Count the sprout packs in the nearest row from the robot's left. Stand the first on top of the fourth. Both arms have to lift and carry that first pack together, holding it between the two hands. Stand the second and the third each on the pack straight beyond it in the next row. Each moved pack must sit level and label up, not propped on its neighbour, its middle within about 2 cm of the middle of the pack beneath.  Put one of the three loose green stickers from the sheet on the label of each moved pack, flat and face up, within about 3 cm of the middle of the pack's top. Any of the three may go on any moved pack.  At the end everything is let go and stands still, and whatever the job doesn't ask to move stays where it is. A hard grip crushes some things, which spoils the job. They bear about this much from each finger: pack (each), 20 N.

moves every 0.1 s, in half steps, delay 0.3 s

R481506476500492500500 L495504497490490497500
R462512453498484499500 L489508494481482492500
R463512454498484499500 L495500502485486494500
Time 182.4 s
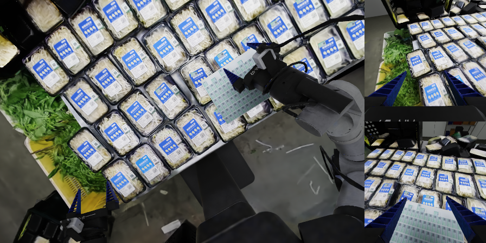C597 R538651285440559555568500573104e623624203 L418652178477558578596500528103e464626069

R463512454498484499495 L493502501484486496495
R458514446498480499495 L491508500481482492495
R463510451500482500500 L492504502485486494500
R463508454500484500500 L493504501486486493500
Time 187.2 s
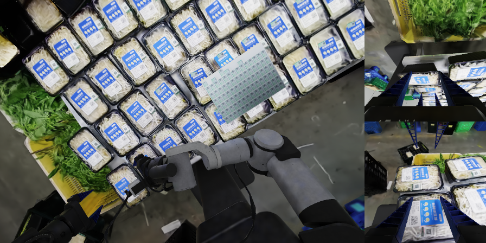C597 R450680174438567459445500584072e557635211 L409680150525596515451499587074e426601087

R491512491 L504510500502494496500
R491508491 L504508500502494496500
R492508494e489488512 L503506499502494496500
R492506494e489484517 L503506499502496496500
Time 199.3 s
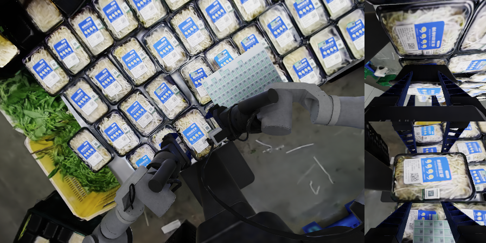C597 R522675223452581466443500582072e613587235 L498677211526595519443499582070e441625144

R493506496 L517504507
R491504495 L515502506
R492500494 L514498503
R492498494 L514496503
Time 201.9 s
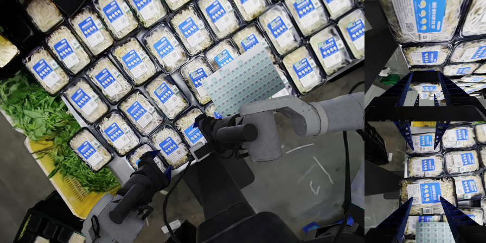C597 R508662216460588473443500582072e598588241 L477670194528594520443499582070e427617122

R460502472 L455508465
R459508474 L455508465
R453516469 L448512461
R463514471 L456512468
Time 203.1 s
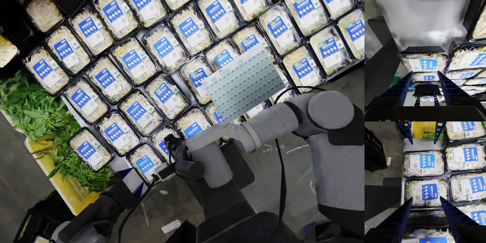C597 R484672199460588473443499582072e570603240 L451676175528594520444499583070e424606095

R469528477 L474518477
R476522485 L482512483
R481518490 L486512488
R484516492 L489512492
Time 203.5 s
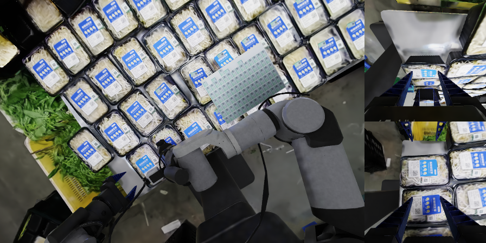C597 R476679193460588473442500582072e561609236 L443679170528594520443499582070e426605090

R489514492 L493512492
R490512493 L497510494
R492510494 L497508496
R493508496 L499508497
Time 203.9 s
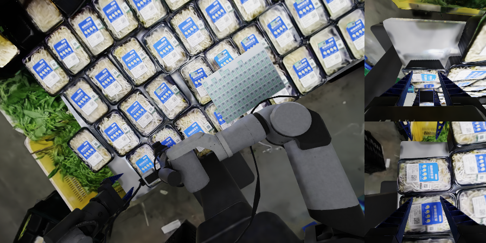C597 R473681191460588473443500582072e558610234 L440681168528594520443499582070e426604089

R494508494 L499508497
R494510494 L500508496
R494510494 L500508496
R496506498 L502506496
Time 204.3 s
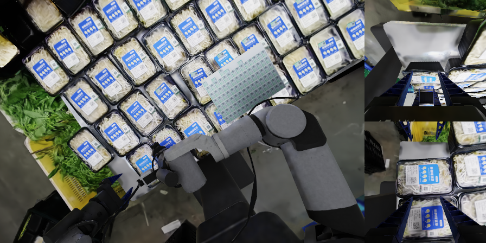C597 R471683190460588473443499582072e556611233 L438683167528594520443499582070e427605088

R499504497 L503502499
L504502500
L504502500
L504502500
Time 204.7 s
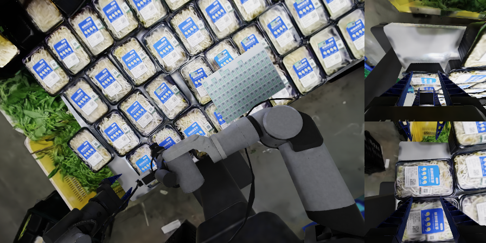C597 R470684189460588473443500582072e555612232 L438684166528594520443499582070e427605088

L504502500
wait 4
R502504501 L503500499
R503506499501498498500 L504500497
R504510500 L504500497
R504508500 L504500497500498500500
R502508501
R502508501
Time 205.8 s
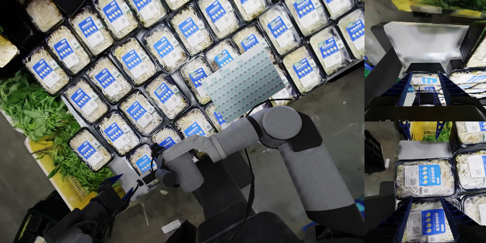C597 R471686189461588473442500581072e555613232 L439684166528594520443500582070e427605088

R500508500
R500508500
R500506500
R500506500
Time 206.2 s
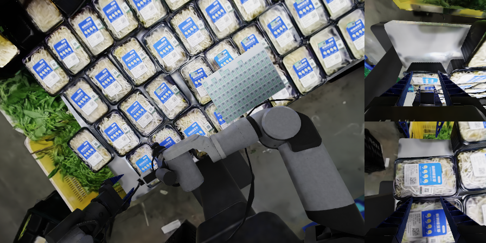C597 R471687189461588473442500581072e555613232 L439684166529594520442500582070e427605087

R500500500
R500500500
hold
hold
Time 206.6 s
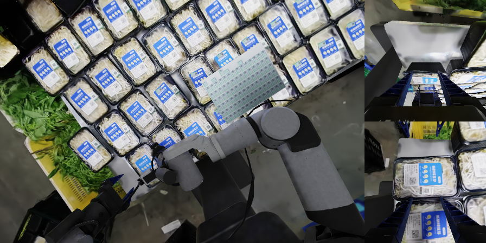C597 R471688189461588472442500581072e555614231 L439684166528594520442500582070e427605087

R493502496 L502506501
R487502491 L504512502
R484502487 L507520504
R483502489 L506526506
R483502489 L508528506
R485502490 L508528506
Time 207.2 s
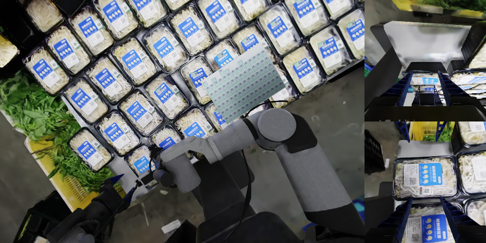C597 R468687187461588472442500581072e553614230 L440686166528594520442500582070e428606088

R504502502 L507528508
R521502516 L508530506
R521512516504502502500 L508526506
R511518506504502505500 L506524506
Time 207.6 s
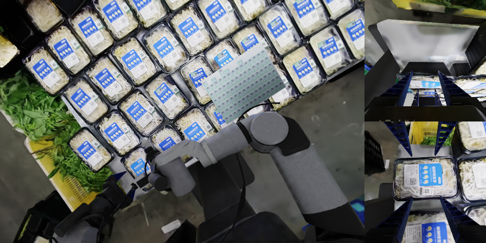C597 R465687185461588472442500581072e550614229 L441692167528594520442500581070e429610089

R501524494504504505500 L507512508
R494522494506506506500 L508504506
R496514491 L506500506
R496512491504500502500 L508500506
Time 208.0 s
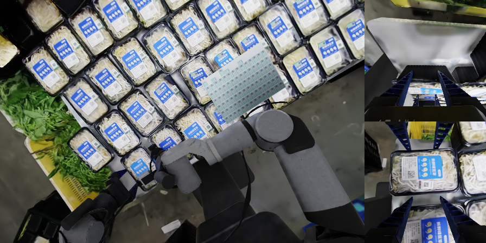C597 R468691188458588477444495583072e553616229 L442696168528594520442500581070e430613090

R492512494504502502500 L508500506
R497512494503502504500 L508498506
R498508499 L507500504
R497504494 L508500506
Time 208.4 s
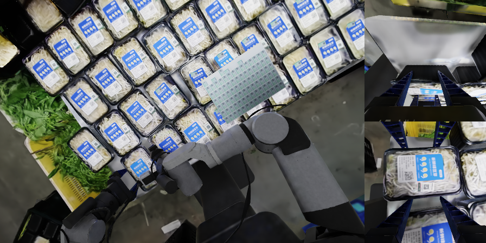C597 R467694186456588480446492584072e553618227 L443696169528594520442500581070e430613091

R491500495 L511500508
R489498494 L513498509
R488496493 L515498510
R489494492 L515498510
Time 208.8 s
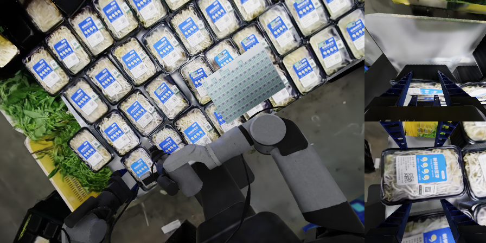C597 R466695186455587481446491584072e552619226 L444697169527594520442500581070e430614091

R490492493 L515496510
R490490493 L515496510
R490490493 L513496509
R490490493 L513496509
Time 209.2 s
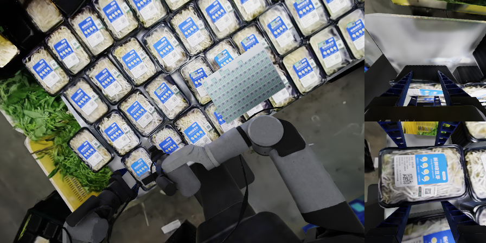C597 R466696186456588482446491584072e551619226 L444697169526594519442500581070e430614092

R490490493 L513496509
R490490493 L513496509
R490490493 L513496509
R490490493 L513496509
R491480491 L514484507
R492468489 L515474506
R490454488 L516460504
R490446488 L515454501
R489440490 L514448503
R489436490 L514444503
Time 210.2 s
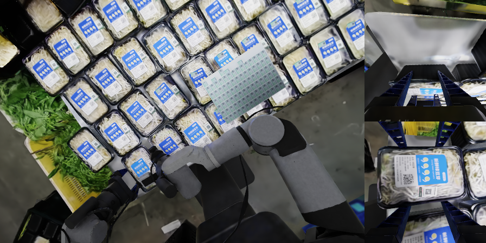C597 R467693185457588482446491584072e551618227 L444693169527594519442500581070e429612091

R488436493 L511446508
R485438499 L508448511
R477444510 L499452524
R469448520 L493456535
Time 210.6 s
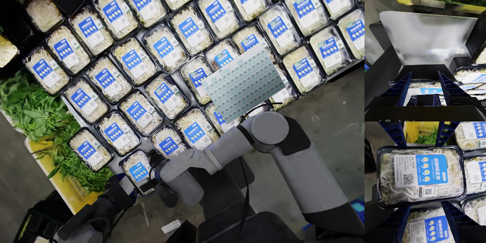C597 R467683185457588482446491584072e550614229 L445683168527594519442500581070e427607090

R460458533 L485464546
R457464538 L479472552
R453472545 L475480559
R449478550 L472486562
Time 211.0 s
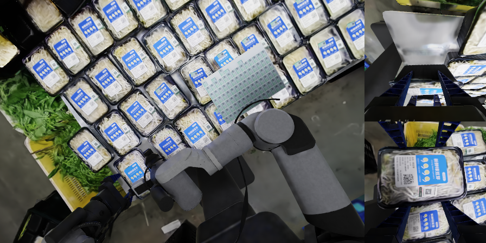C597 R463675190457588482446491584072e548609231 L441675173526595519442500581070e425605094

R448486552 L470492566
R447488553 L469496567
R447488553 L469496567
R447486553 L467494566
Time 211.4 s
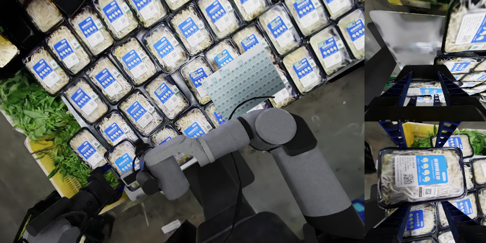C597 R457673199457588481446491584072e546606231 L435673183527594519441500581070e422606103

R448488552 L470496566
R452490545 L474498558
R466490525 L488498539
R470492518 L492500532
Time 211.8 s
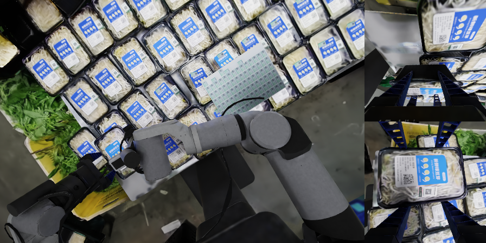C597 R447673213457588481446491583072e541603229 L425673196527594520441500581070e422608118

R471496516 L493504530
R473494517 L495502531
R479492505 L502498522
R480494503 L504500518
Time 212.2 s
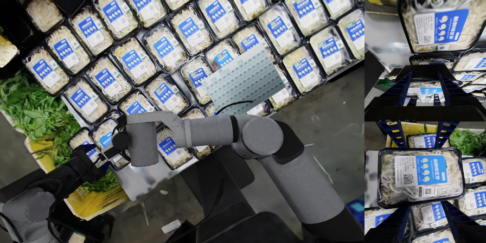C597 R443674219457588482446491584072e536602227 L421674202527594520441500581070e422608126

R481496501 L502504517
R483496502 L503504520
R481494501 L504502518
R485494499 L506500514
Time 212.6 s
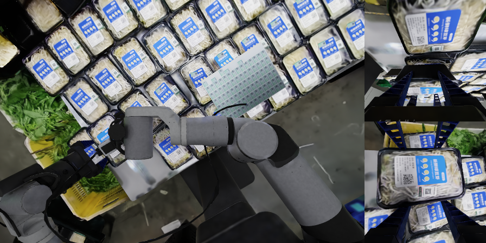C597 R441675221456588482446491584072e534602225 L419675205527594520441500581070e423608130

R487494495 L507502513
R488498493e492490498 L508506511
R488500493e490490497 L508508511
R488498498 L510504512
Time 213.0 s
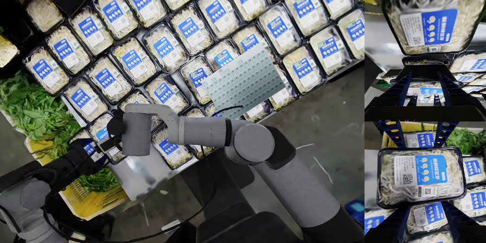C597 R440676223456588482446491584072e533601224 L418676206527594520441500581070e424608132

R489494494 L511500510
R491492491 L509498509
R490492493 L509498509
R490492493 L509498509
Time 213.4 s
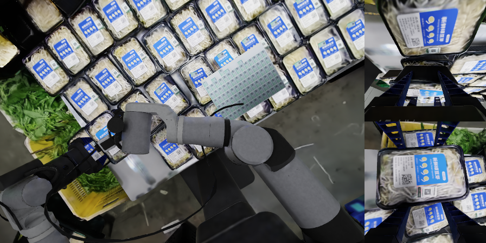C597 R440677223456588482446491584072e532601223 L418678206527594520441500581070e424608133

R490492493 L510496507
R490492493 L510496507
R490492493 L510496507
R491490491 L510498507
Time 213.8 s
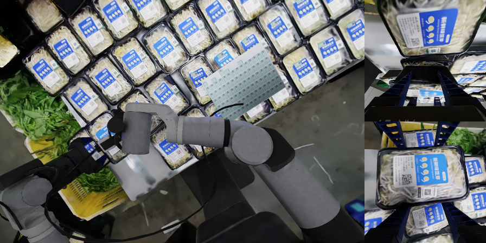C597 R440677223456588482446491584072e532601224 L418678207527594520441500581070e424608133

R491490491 L510498507
R503488499 L500496500
R514488507 L489496494
R530472511 L480472487
R542456511 L478450482
R554448506501498498500 L498436490
R565450501 L520438492
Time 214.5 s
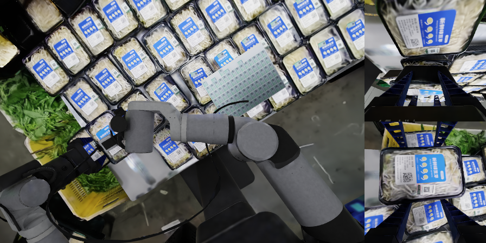C597 R443674225455587481447491584072e537600228 L416676205528594520442500581070e423607132

R570466496501496498500 L545460492
R571482494500496496500 L559482491499502502500
R557490494 L557494491
R558490497500498496500 L557494494
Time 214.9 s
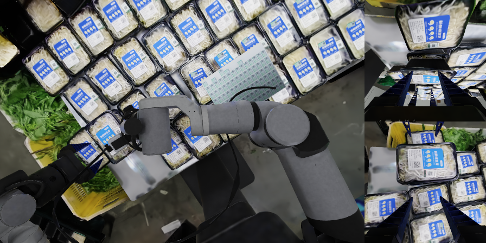C597 R456665226456588482446491584072e548597236 L419665203528594521441499581070e421604128

R566492494501498494500 L567498493e497498480
R564494495 L565498493499502502500e497496485
R562494494500498496500 L566500492
R568494495501498494500 L569500494
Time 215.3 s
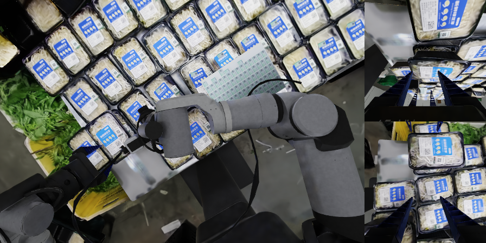C597 R469664226460590482445493583072e559595241 L431663202527594520441499581070e421605123

R561492496 L566500492499504502500
R561494496500498496500 L567500493
R568494495498498495500 L574500494
R563494497500498496500e549500501 L569500494499502502500
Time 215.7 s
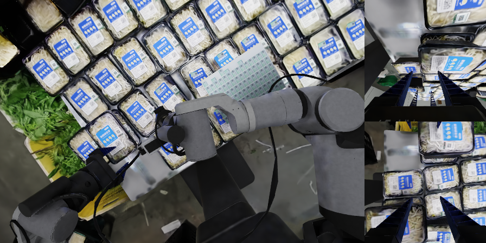C597 R480663225463591482444494583072e568593243 L442663200526595519441500581070e421605121

R561494496500498496500e548502498 L566502494
R564494495500498496500 L573502495
R557494499500500496500 L565500496
R551494498500500496500 L563506501499504502500
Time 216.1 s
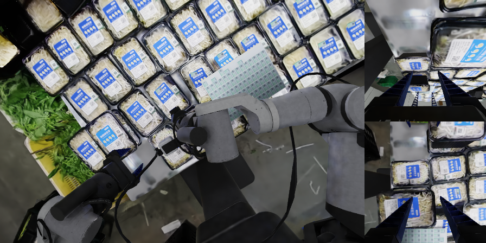C597 R495662225467593481443497582072e580592244 L457663199524595519441499581070e422608123

R551496498500498496500 L567516506
R542498497 L562514506
R533498497501500498500 L556520509
R531496496501500498500 L559528517
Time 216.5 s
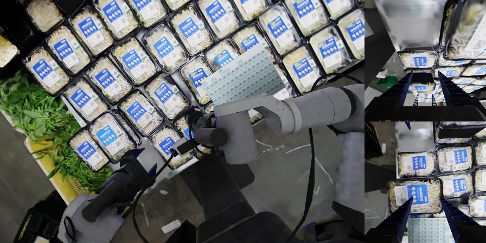C597 R506661225471594481443498582072e588590243 L471665199524595518441499581070e425612127

R526498498 L556528514
R522498498501498498500 L552530516
R522498498 L555536520
R522498498 L550532517
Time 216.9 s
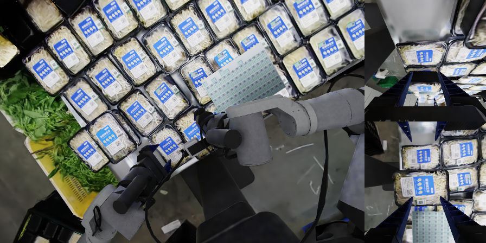C597 R513661224472594482443499582072e594588243 L482670202524595518442499582070e429617134

R514500499 L538532513
R510498498498500499500 L531532514
R507498499 L528530510
R506498501 L519520508
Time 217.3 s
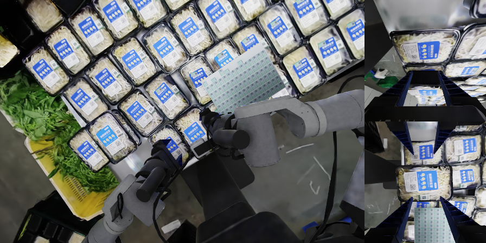C597 R517661224473595482442499582072e597586242 L490676205524595518442499582070e434621139

R504500500 L513518505
L511518506
L510518503
L508516502
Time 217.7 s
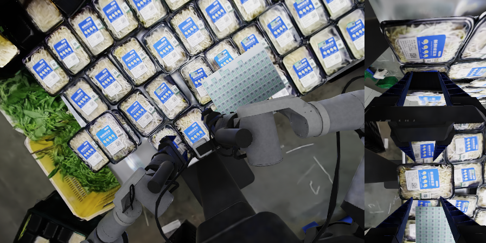C597 R518661224474595481442500582072e598586242 L495681208524595518442499582070e438624141

L506514501
L506512501
L505512503
L505510503
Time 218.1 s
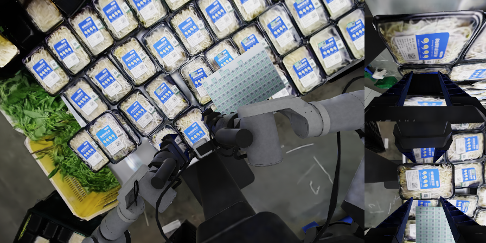C597 R518661224474595481442500582072e598586242 L496684208524595518442499581070e439625142

L506510501
L504506500
L503504499
hold
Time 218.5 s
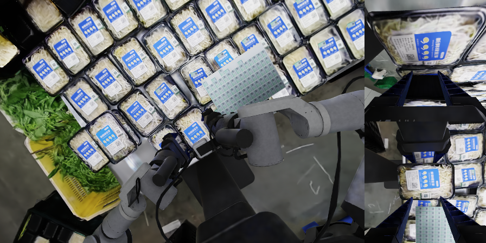C597 R518661224474595481442500582072e598586242 L497686209524595518442499581070e440626142

hold
hold
hold
hold
hold
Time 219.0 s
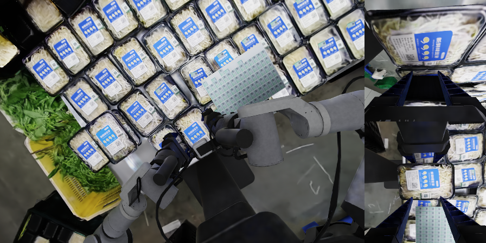C597 R518661224474595481442500582072e598586242 L497686209524595518442499581070e440626142

L500504500
L500508500
L500506500
L500508500497502501500
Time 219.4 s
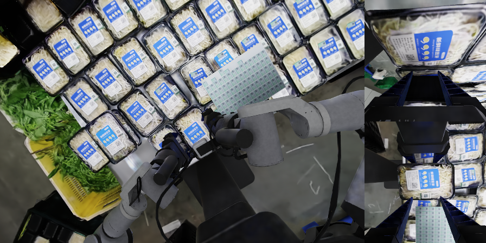C597 R518661224474595481442500582072e598586242 L497687209524595518442499582070e441626142

L499510502
L499504502
L499502502
L500504500
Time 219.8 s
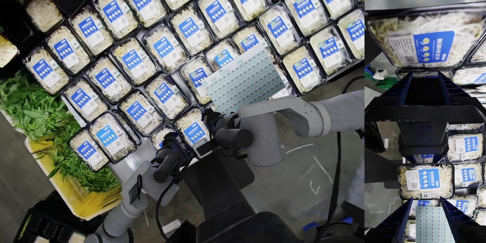C597 R518661224474595481442500582072e598586242 L497689209524596516443500582070e441627142

L500508500
L500508500
L500508500
L498510499
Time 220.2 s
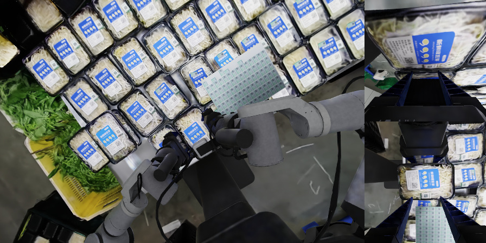C597 R518661224474595481442500582072e598586242 L497689209524596517443500582070e441627142

L500500500
L500500500
hold
hold
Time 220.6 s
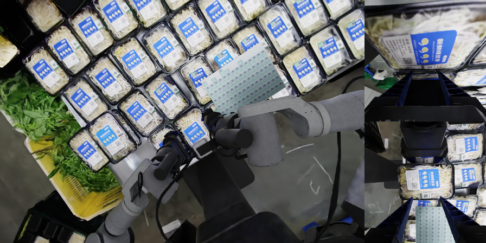C597 R518661224474595481442500582072e598586242 L498690209524596517443500582070e442627142

L492500494
L485500485
R482500483 L473500470
R464502470 L467502460
